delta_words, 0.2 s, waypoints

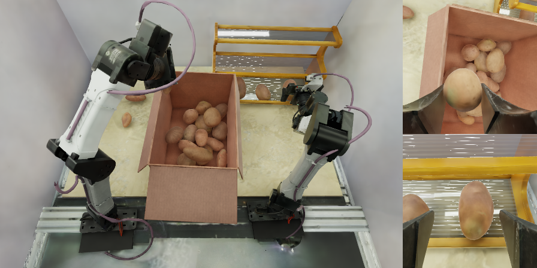R 424 749 641, 2 10 99, 100 1 -3, 88. L -107 512 469, 8 71 70, 98 -18 7, 42. Camera 859, 1 88 48, 100 -1 0

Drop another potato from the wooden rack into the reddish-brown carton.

R down 12 near 5 tipnear 2 close 1 L right 2 away 16 tipaway 2 ccw 3 close 42
